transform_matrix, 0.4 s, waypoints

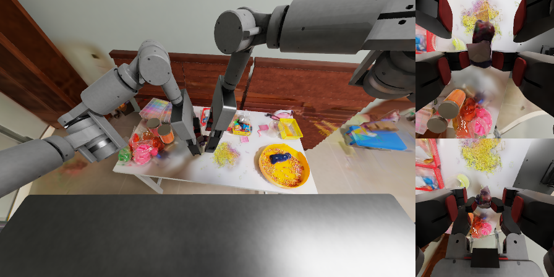R 515 -5 194, 0 20 -98, -100 1 1, 106. L 510 46 142, -1 -21 -98, -100 0 1, 26. Base. Head 0 55. Camera 138 2 738, 57 0 -82, 0 -100 0
right matrix: -0.007 -1.000 -0.005 0.515 -0.979 0.006 0.204 -0.005 -0.204 0.006 -0.979 0.194; gripper: 0.106
left matrix: 0.000 -1.000 -0.005 0.510 -0.977 0.001 -0.212 0.046 0.212 0.005 -0.977 0.142; gripper: 0.026
base: 0.000 0.000 0.000
head: 0.000 0.959

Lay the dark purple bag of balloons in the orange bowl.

right matrix: -0.005 -1.000 -0.005 0.515 -0.979 0.004 0.203 -0.004 -0.203 0.006 -0.979 0.197; gripper: 0.095
left matrix: 0.001 -1.000 -0.005 0.510 -0.977 0.000 -0.213 0.046 0.213 0.005 -0.977 0.142; gripper: 0.016
head: 0.000 0.957
